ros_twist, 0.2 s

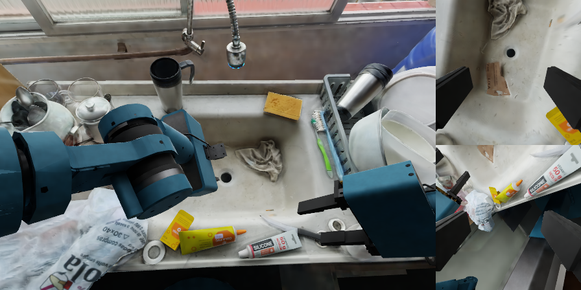R 393 -229 206, 0 69 -73, -57 -60 -56, 72. L 540 -46 125, 23 -29 -93, -96 -24 -16, 72. Camera 342 -40 615, 44 -5 -89, -4 -100 4

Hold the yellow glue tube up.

right_twist: {linear: {x: 0.000, y: 0.000, z: 0.000}, angular: {x: 0.00, y: 0.00, z: 0.00}}
right_gripper: {position: 0.072}
left_twist: {linear: {x: -0.206, y: -0.009, z: -0.065}, angular: {x: -0.05, y: 0.22, z: -0.18}}
left_gripper: {position: 0.072}
